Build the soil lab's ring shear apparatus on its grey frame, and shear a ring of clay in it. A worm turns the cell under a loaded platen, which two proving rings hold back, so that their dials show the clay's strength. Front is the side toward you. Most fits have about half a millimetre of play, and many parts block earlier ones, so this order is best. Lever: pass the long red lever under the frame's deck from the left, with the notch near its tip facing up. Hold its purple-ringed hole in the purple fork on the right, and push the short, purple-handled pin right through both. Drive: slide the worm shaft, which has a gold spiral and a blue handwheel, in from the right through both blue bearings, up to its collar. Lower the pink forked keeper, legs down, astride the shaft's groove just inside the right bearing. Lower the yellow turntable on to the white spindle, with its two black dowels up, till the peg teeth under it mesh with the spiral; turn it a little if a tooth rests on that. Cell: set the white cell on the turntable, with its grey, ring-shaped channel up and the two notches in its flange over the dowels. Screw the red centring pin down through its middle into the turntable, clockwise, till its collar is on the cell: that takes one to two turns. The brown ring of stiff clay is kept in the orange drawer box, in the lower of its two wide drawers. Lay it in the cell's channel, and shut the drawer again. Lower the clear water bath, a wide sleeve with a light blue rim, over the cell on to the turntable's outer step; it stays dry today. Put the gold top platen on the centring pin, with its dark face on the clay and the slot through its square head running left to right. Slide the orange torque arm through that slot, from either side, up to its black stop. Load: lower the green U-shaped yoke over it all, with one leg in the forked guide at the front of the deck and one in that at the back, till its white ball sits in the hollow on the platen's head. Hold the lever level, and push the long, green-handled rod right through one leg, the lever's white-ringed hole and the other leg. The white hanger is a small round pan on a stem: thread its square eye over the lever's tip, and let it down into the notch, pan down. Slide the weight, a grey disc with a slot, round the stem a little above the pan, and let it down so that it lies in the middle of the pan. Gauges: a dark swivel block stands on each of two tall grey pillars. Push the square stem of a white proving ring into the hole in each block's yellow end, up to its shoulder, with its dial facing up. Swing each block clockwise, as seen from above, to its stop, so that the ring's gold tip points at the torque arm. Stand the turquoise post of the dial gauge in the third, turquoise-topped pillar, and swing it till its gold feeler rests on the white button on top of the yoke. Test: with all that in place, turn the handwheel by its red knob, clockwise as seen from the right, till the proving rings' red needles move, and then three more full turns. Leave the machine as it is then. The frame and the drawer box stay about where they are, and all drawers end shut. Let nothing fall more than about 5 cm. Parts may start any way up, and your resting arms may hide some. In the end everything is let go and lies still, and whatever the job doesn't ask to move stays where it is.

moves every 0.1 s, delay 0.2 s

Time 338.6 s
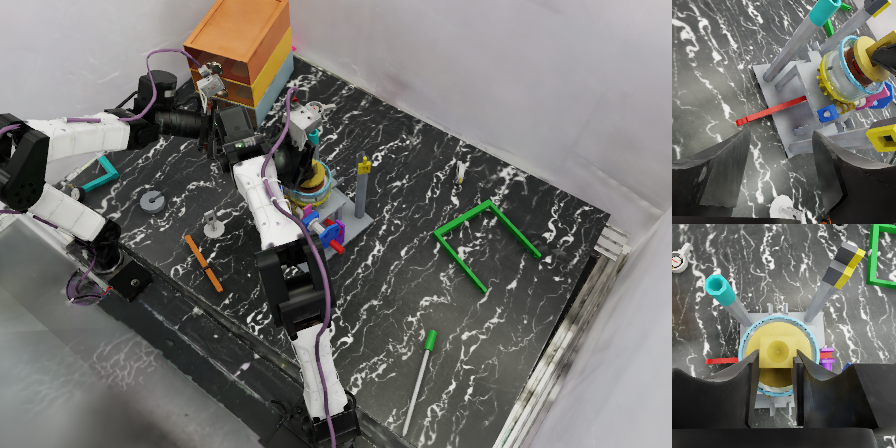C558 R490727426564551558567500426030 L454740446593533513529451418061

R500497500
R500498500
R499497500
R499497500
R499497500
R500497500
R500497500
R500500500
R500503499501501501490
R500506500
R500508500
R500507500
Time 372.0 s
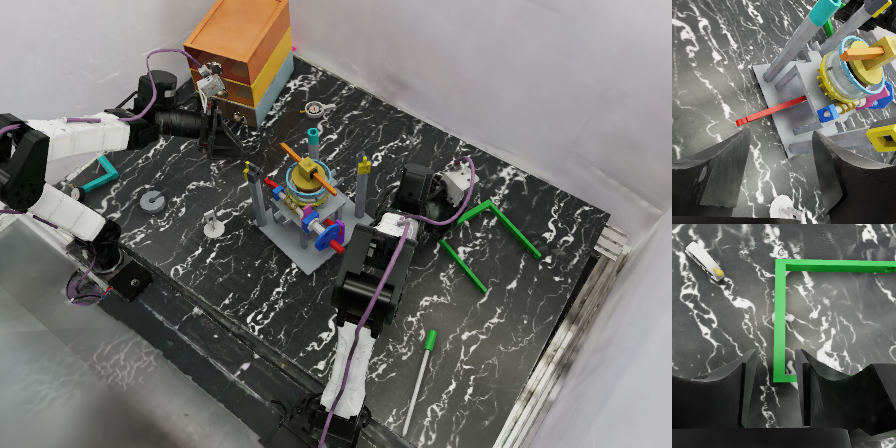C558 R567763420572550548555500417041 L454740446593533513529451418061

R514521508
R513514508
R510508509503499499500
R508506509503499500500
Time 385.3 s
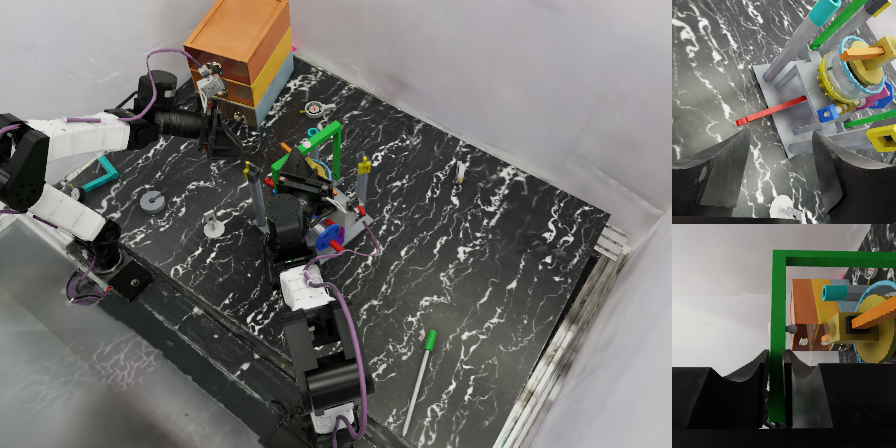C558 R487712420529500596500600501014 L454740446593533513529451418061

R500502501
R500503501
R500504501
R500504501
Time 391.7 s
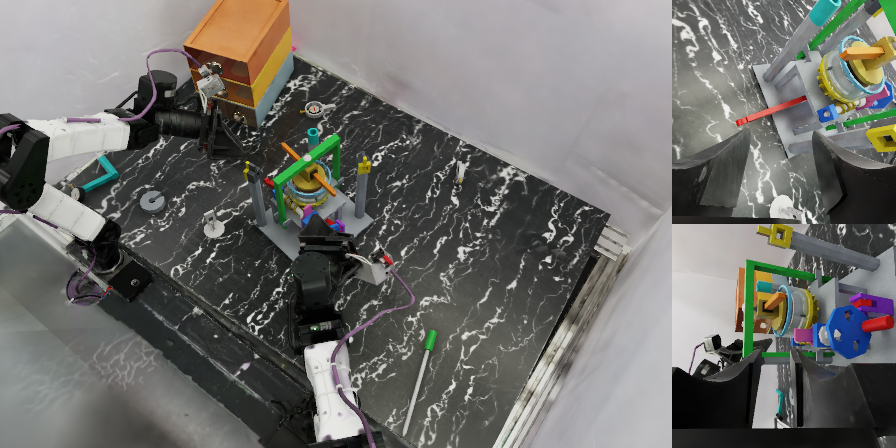C558 R499728389524522595527592472031 L454740446593533513529451418061

R537565448445488475500
R536546453446485477500
R537529459447480481500
R536525460447477485500
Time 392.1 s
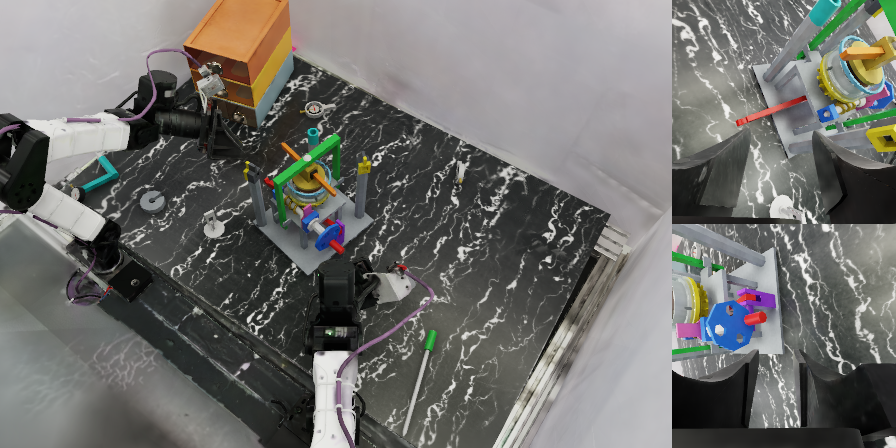C558 R511748375530557576548560436035 L454740446593533513529451418061

R536520460447472491505
R534515459448469497505
R535507462451467504500
R535504463452465510500
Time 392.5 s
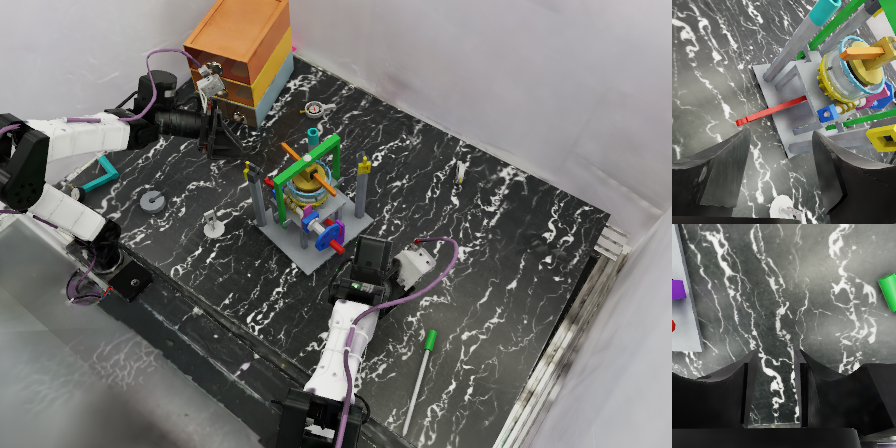C558 R525756367530584545565516426037 L454740446593533513529451418061

R535503465457467516500
R534503468460468520500
R533505472466473522500
R533506476470477523500
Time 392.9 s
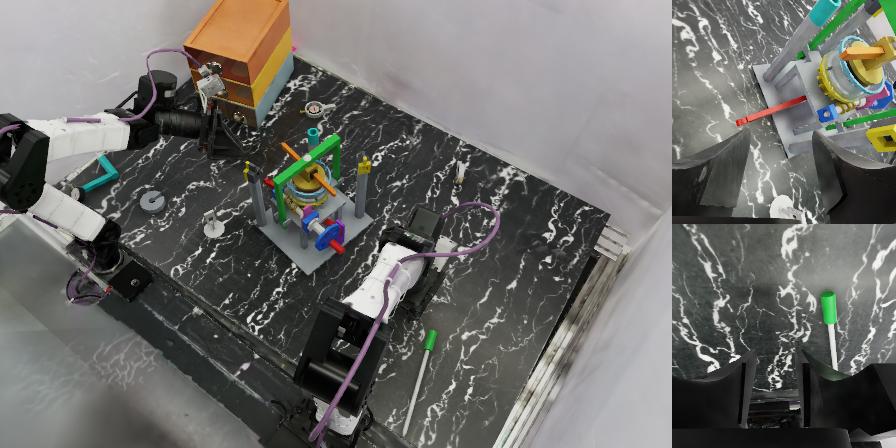C558 R539760362516598511582493444039 L454740446593533513529451418061

R525506479476483520500
R518504481481488517500
R505497482487492512500
R498491484491495508500
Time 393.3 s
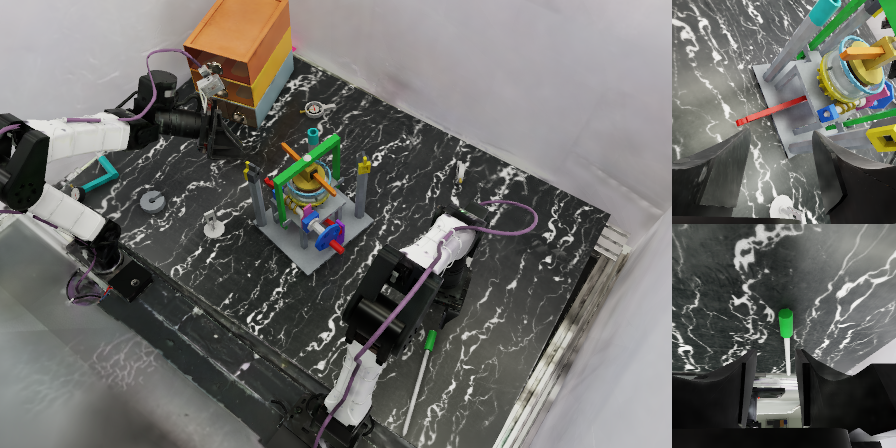C558 R552765360500599487592495462039 L454740446593533513529451418061

R494489486494498506500
R494489488495499505500
R494490490495500504500
R495490490496500504500
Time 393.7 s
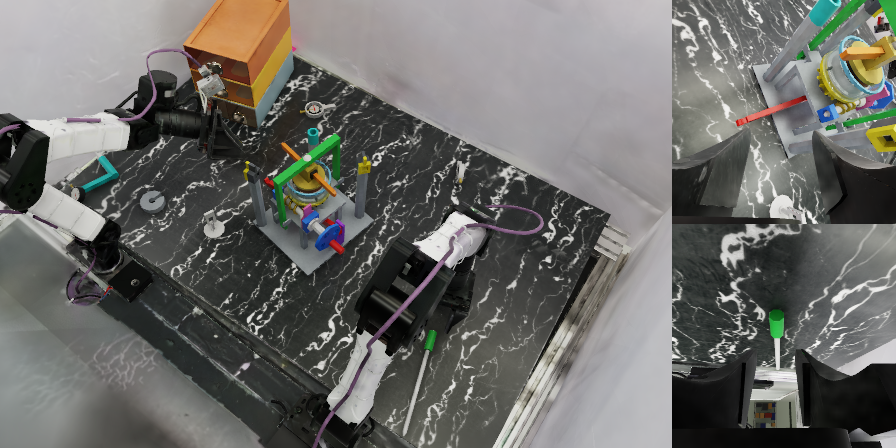C558 R554767359495598481595498467039 L454740446593533513529451418061

R495491491496501503500
R495493492496501503500
R496495494497501502500
R497497497
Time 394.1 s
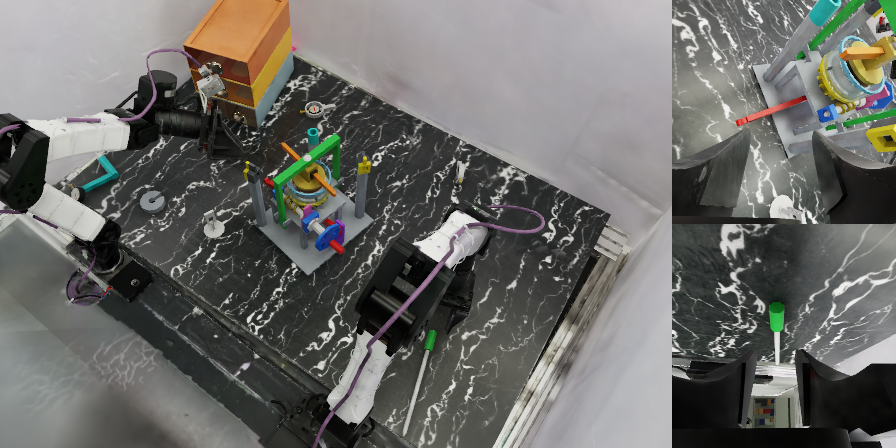C558 R553765357494598479595499468039 L454740446593533513529451418061

hold
hold
hold
hold
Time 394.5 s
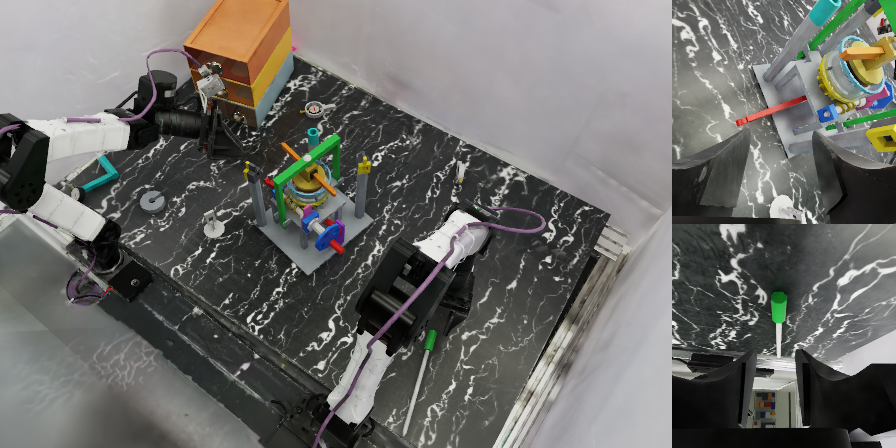C558 R552764356492597477595500468039 L454740446593533513529451418061

hold
R501512502500500500507
R501522503500501500507
R501532502500501500507
R500539500
R498539497
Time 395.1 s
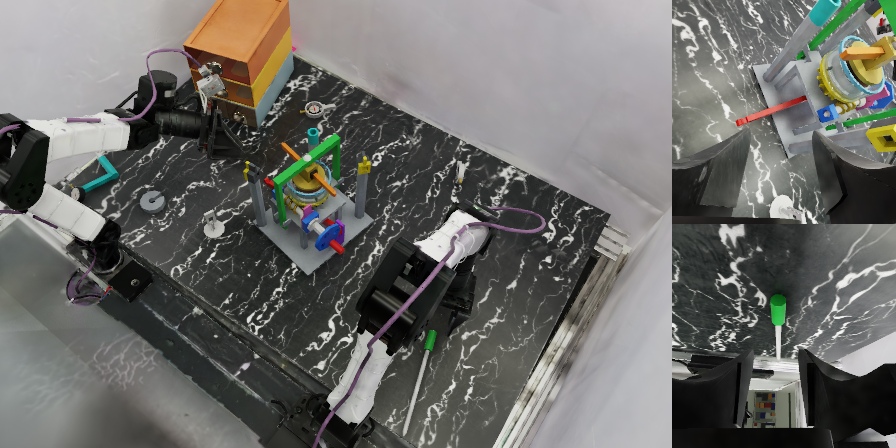C558 R553765356492597477595500468046 L454740446593533513529451418061

R499534497
R500528498
R500523498
R500518498
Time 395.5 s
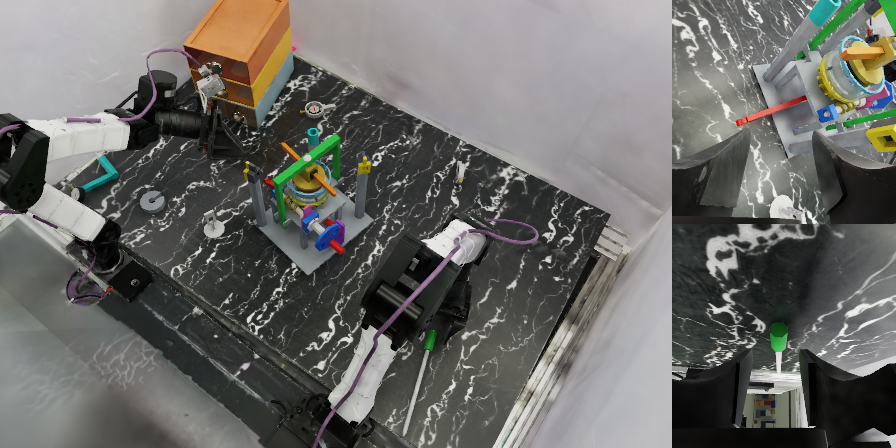C558 R552774356491597476595501468047 L454740446593533513529451418061

R500514498
R499510498
R499509497
R498509496
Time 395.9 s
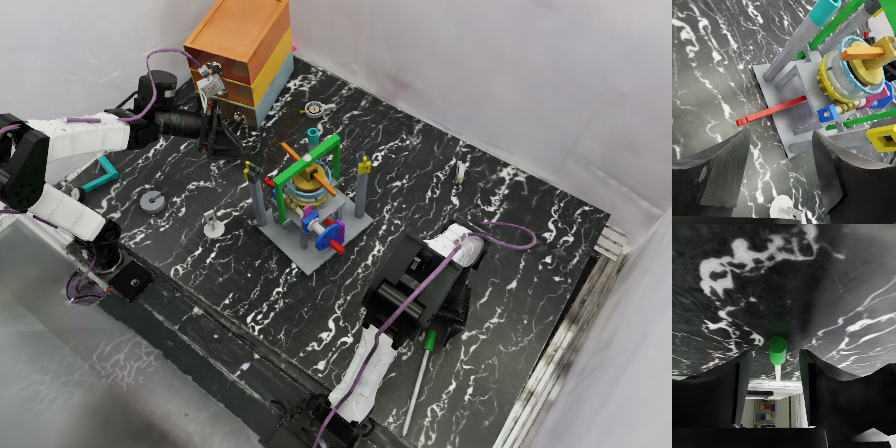C558 R553777356492597478595500468047 L454740446593533513529451418061

R498508496
R498507496499500500460
R498505498500500500460
R499502500500500500464
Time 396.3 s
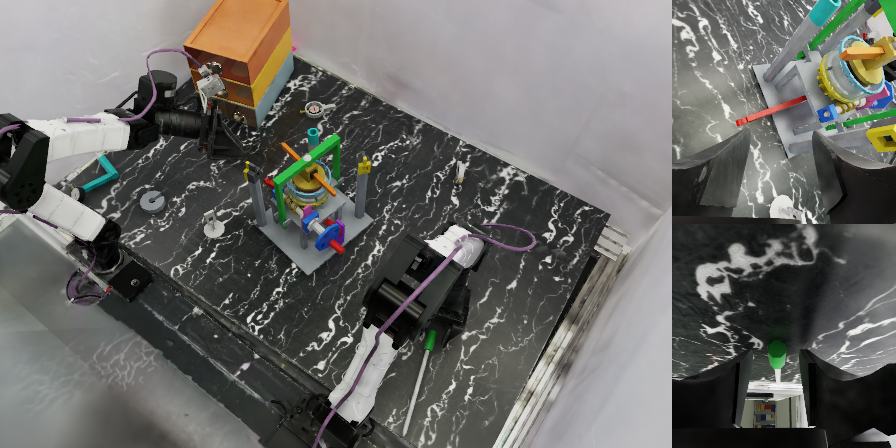C558 R552778355492597477595500467042 L454740446593533513529451418061

R499501501501500500486
R499501501501500500486
R499501501501500500486
R499493500
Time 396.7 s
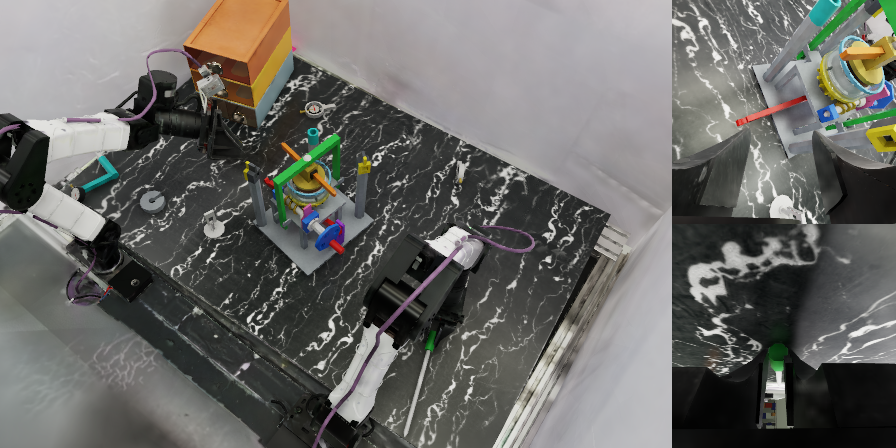C558 R552779355492597477595500467016 L454740446593533513529451418061

R499484500
R499478500
R499472500
R499472500
R501473501
R503476503
R504478504
R504479505
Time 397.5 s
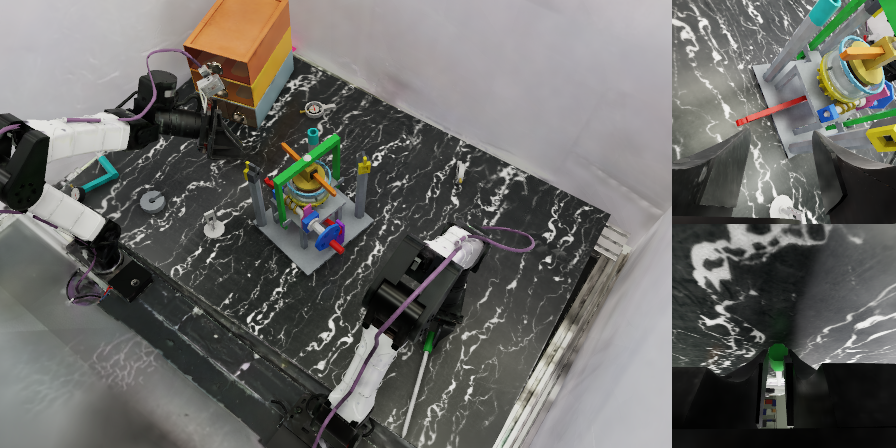C558 R551777354490596475594501467016 L454740446593533513529451418061

R504479505
R504481504502500498490
R502487502
R499495499
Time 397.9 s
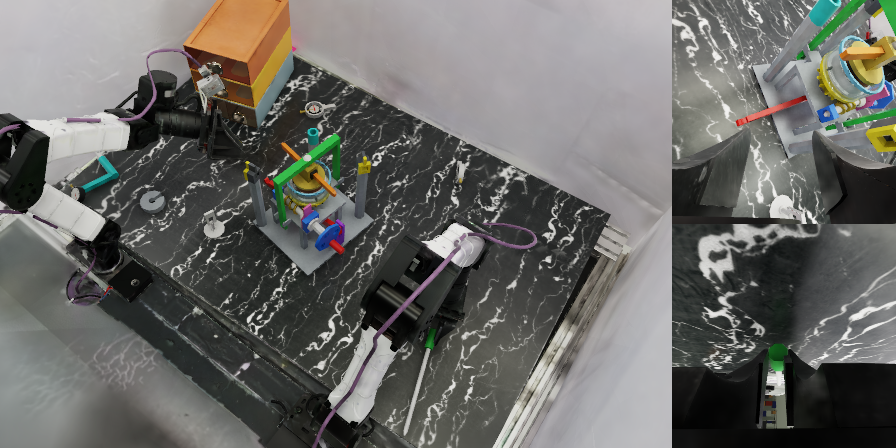C558 R552774355492597477594500467016 L454740446593533513529451418061

R498501497
R499503498
R500504499
R500504500
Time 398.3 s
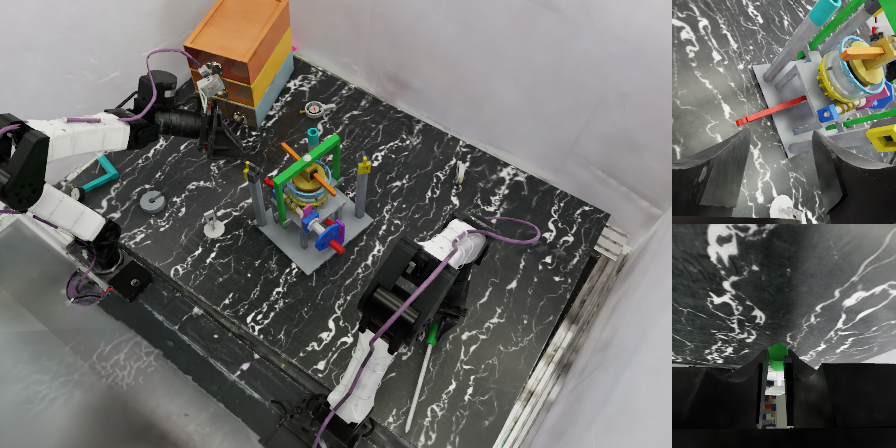C558 R552771355492597477594500467016 L454740446593533513529451418061

R500504500
R500504500
R500504500
R500504500
R500503500
R500503500
R497497498499493499490 L502503500493497502500
R494490496497486498490 L504507501485495504500
R487479492495472497490 L508513502473489509495
R481468488494461496490 L512517502462485513495
R472459487493451495490 L514521500455480517493
R469456485492447495490 L513524498451477520500
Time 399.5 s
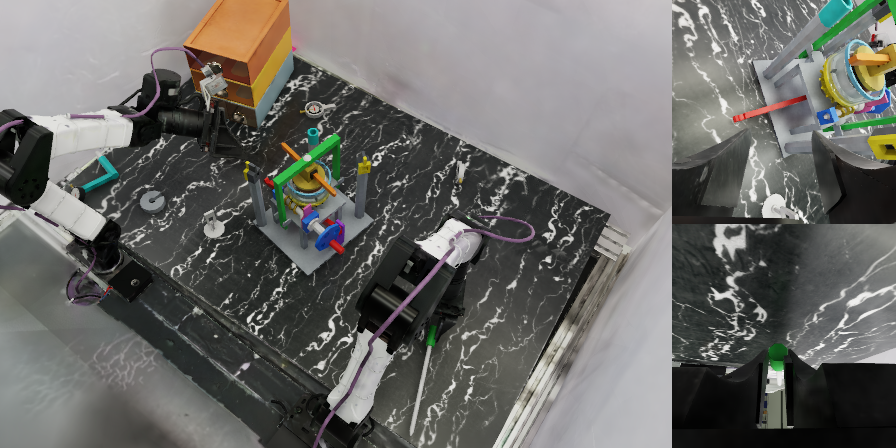C558 R550770354495597475597499477016 L455741447592538513534443426058

R465464484491447496490 L510526497449474523494
R462474483489449497490 L509527495449471525500
R458485484490452498490 L508528494451469528494
R454492486491454499490 L508528492452467530500
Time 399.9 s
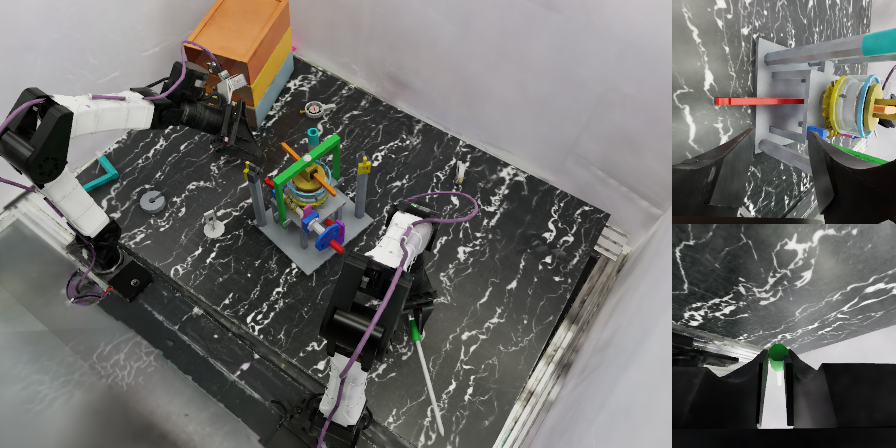C558 R539760353511596473597495524016 L461746449582557509556426462051

R445502489492454500490 L507529492455465532494
R439508492493454501490 L505530491457464534500
R434514496495456501490 L502530491461462537500
R432518501497458502490 L500531490464462539500
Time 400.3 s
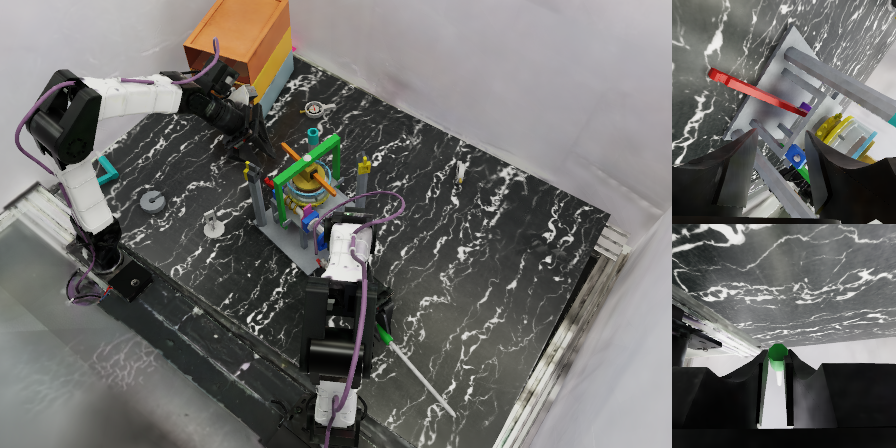C558 R521759350523594474575500566016 L466753449564577500577436510045

R430518509499460503490 L497529489470464538500
R427519513499462503490 L494527488474466537500
R427517517499463502490 L489522488480472532500
R424513524500463503490 L488518489485476528500
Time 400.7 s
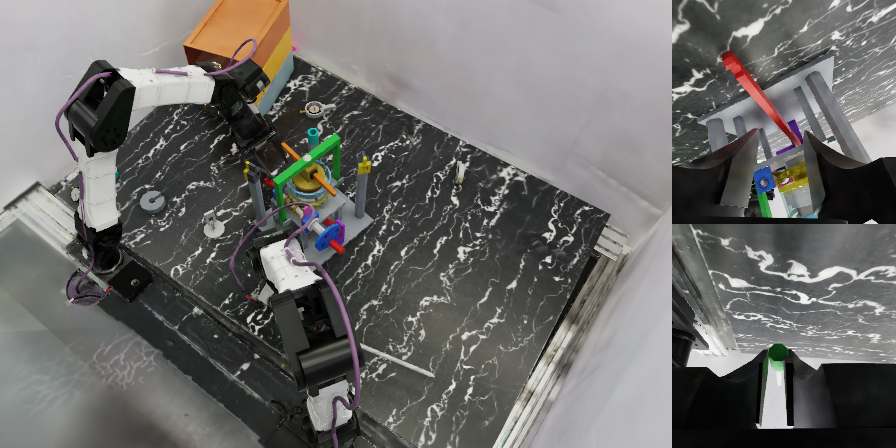C558 R499764350532593483538504592016 L471760449540591491581470550043

R421507530503462505490 L487512490490484521500
R421504530503461505490 L487508491493490515500
R422501528502460504490 L488505492495494510500
R423498528502459503490 L490505493496496508500
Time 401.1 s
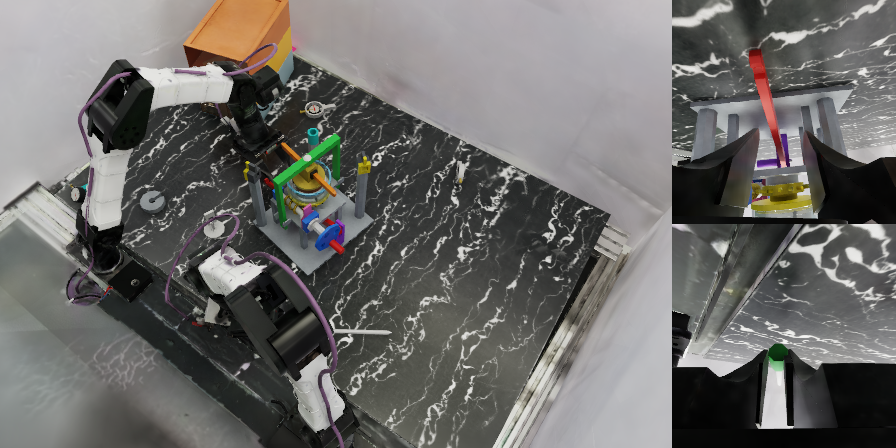C558 R476769355535594494502506600016 L471764447524596485573492567043

R424494529502459502490 L491504494497497507500
R426491528503459502490 L491504494497498507500
R435489525503463501490 L492504494497499506500
R444487521502466500490 L495503496498499504500
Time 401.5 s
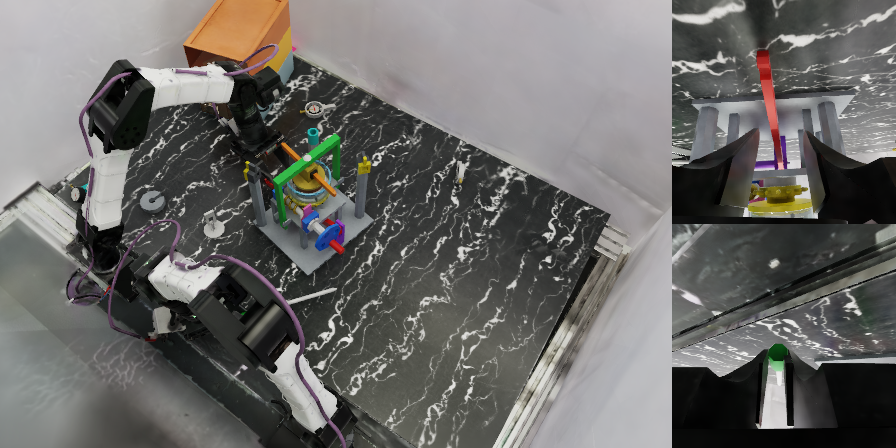C558 R452770362529596507466503594016 L470765447522596485571495570043

R458488516502472499490 L497502497
R468488513501476499490
R482491507501483498490
R490493504501488497490
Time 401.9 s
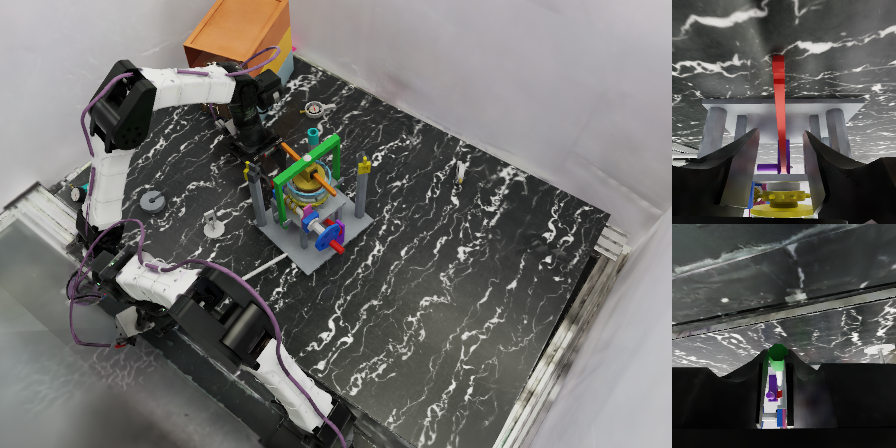C558 R434768368521597516441499581016 L468765446517597483570500571043

R495495502501492497490
R496496501501493497490
R496495501502494497490
R496495501502495498490
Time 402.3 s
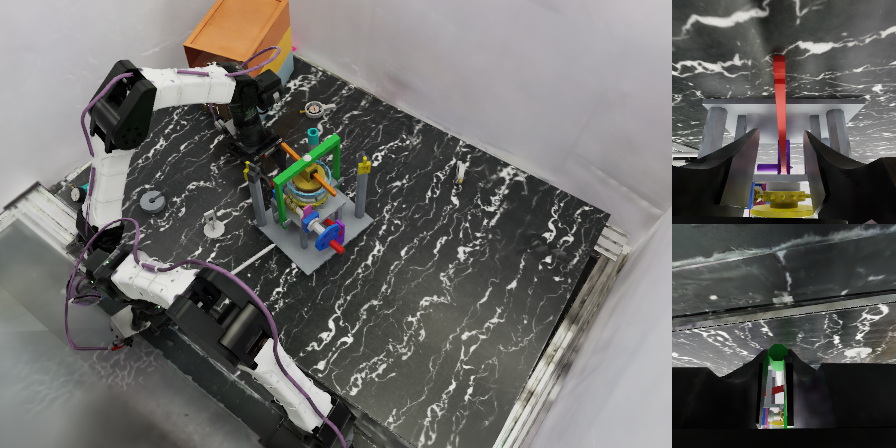C558 R432767369519597517435500576016 L468765446517597483570500571043

R496495501502496498490
R498497501501497499490
hold
hold
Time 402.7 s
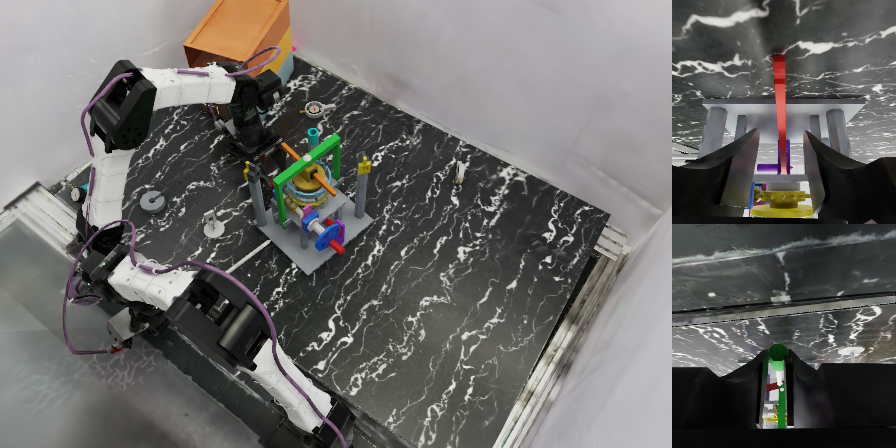C558 R431766369520596519431500573016 L468765446517597483570500571043

hold
hold
hold
L502509498
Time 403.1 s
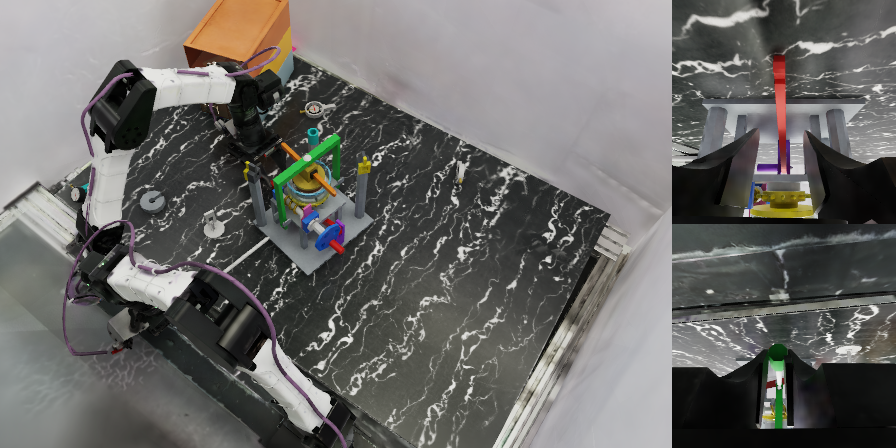C558 R431766369520596519430500572016 L468766446517597483570500571043

L504518497
L506525496500501500500
L508529497
L508527499
L507524501
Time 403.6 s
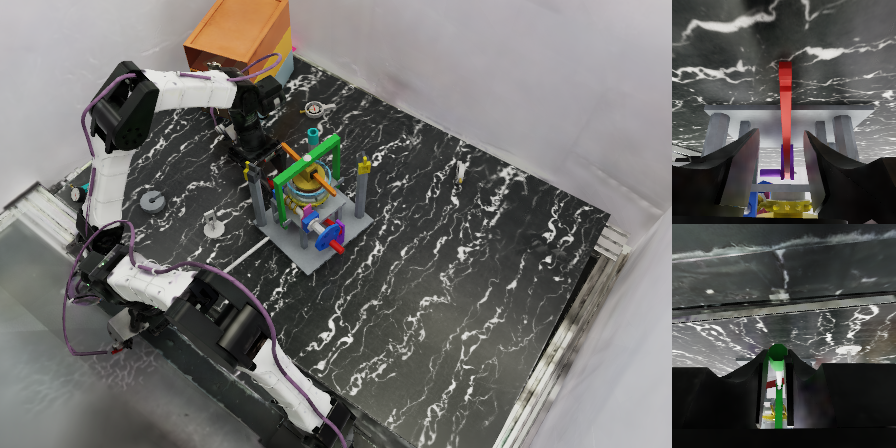C558 R431766369520596519430500572016 L468769444516597482571501570043

L506516502
L505510503
L504507502
L502507502
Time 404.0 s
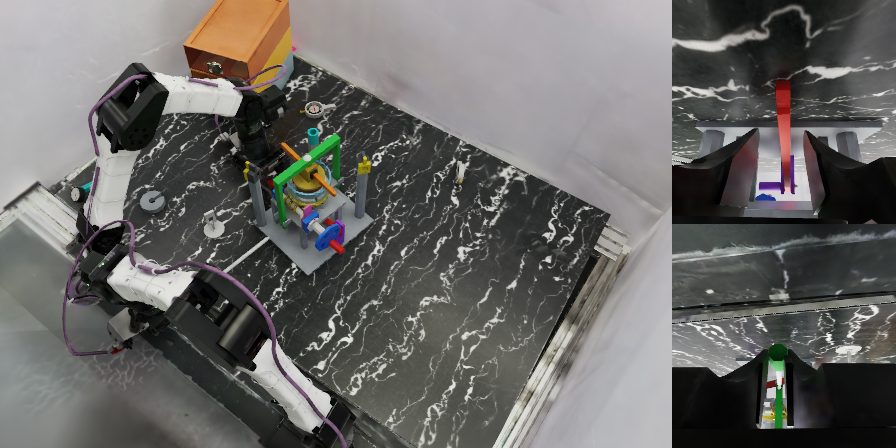C558 R431766369520596519430500572016 L469774443516597482572501570043

L502507501
L501506501
L501506500500499501460
L501504500500499501460
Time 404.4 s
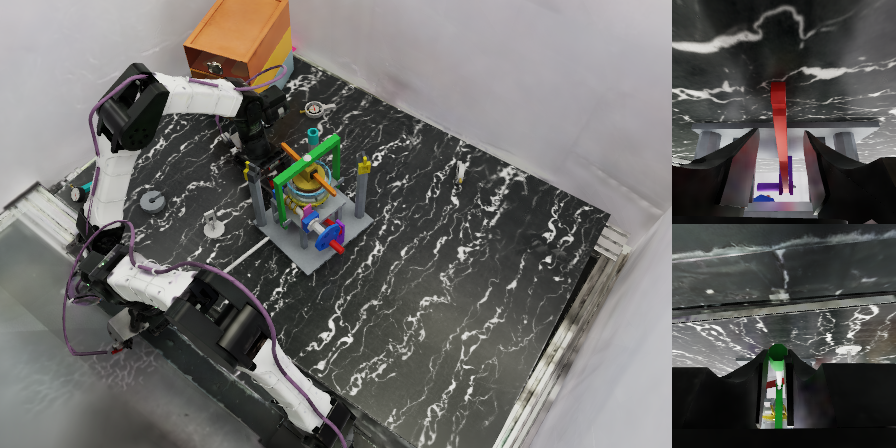C558 R431766369520596519430500572016 L470775444517597483571500570043

L501502500500500501469
L500501500500500501491
L500501500500500501491
L500501500500500501491
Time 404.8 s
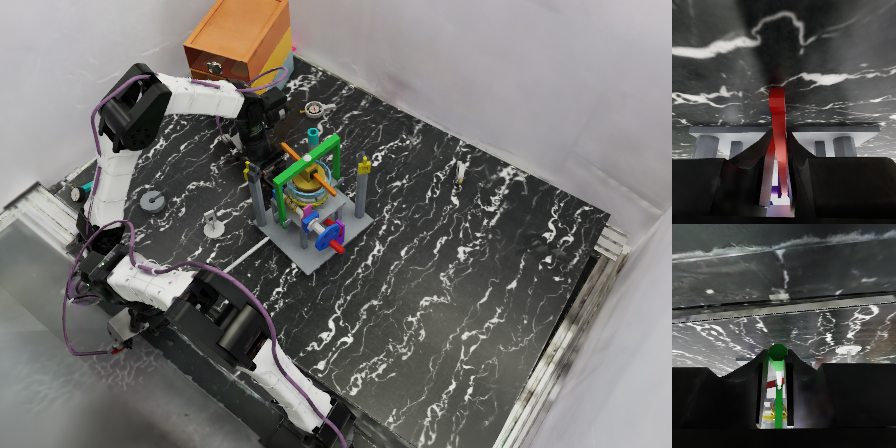C558 R431766369520596519430500572016 L470776444517597482571501570010

R505500505 L499494501502500503491
R509499511501501500490 L498488502505500506491
R510499512 L497482504508500508491
R510498513 L497478505510500509491
R507497510 L497481504508499507491
R504497508 L497479503508499506491
R503496506 L497478503507499505491
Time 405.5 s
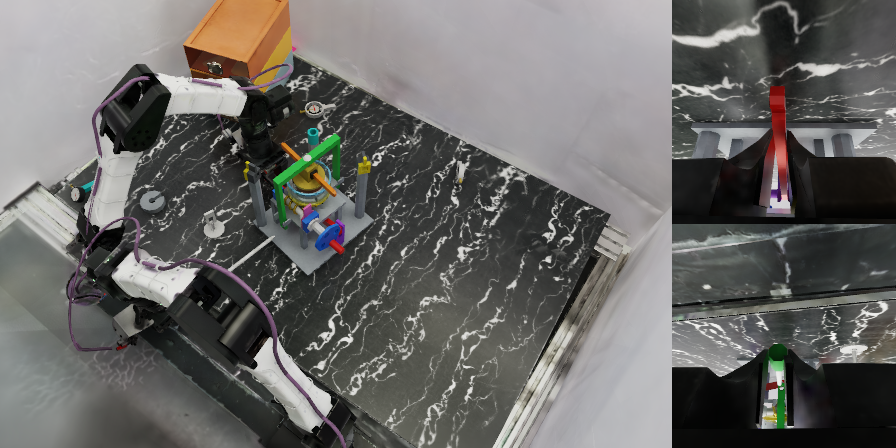C558 R433767371522596518432501573016 L470774444510599487572502570010

R502495507 L497476503508499505491
R503495506 L498477503507499503491
R503494507 L498477503507499503491
R503494507 L498476503507499502491
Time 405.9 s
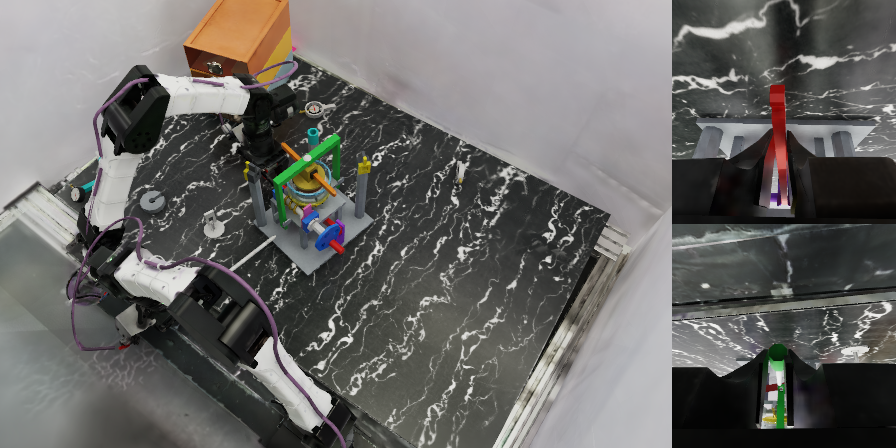C558 R434767371522596518431502573016 L470772445504600491571503570010

R503493507 L498473503507499503491
R503493507 L498473503507499502491
R502493507 L499474503506499501491
R502493506 L499478502505499500491
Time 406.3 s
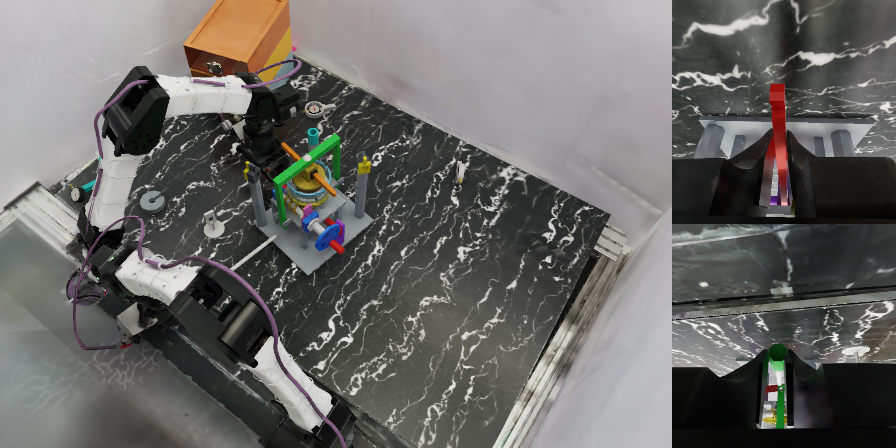C558 R434768372522596518431502573016 L469770445500600495571503570010

R501493506 L499479502504499499491
R501493505 L499480502504499499491
R501493505 L499481502503499498491
R501493504 L499481502503499498491
